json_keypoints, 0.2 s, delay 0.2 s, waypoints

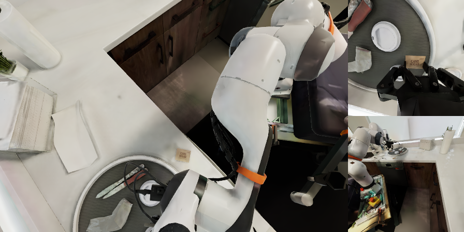R 381 694 71, -1 14 -99, -100 -6 0, 58. Camera 405 522 737, 4 -29 -96, -99 -15 0
{"arm": {"points": [382.3, 677.0, 189.5, 419.7, 696.2, 70.5, 342.0, 691.5, 70.8]}}

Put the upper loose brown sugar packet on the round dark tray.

{"arm": {"points": [388.8, 685.9, 161.6, 407.9, 702.7, 42.6, 368.1, 701.8, 42.8]}}
